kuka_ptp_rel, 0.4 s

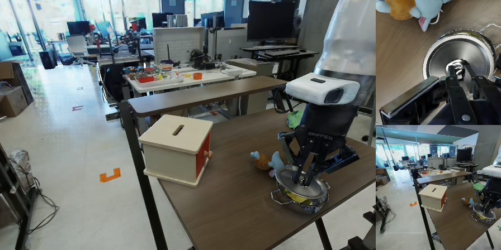R joints -13 35 21 -134 -24 166 -109, 482 128 64, 0 11 -99, -69 -72 -8, 17. Camera 264 457 356, 84 -30 -46, -35 -94 -2

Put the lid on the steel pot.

PTP_REL {A1 -0.59, A2 0.06, A3 0.51, A4 0.05, A5 0.65, A6 -0.54, A7 -0.73}
GRIP(58.5)
